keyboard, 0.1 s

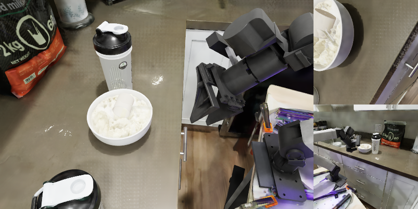R 104 391 298, -64 76 7, 74 59 33, 56. Camera 493, 0 75 66, 100 0 0

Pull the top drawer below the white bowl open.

> d10 f12 w16 k2 e4 l1 x1
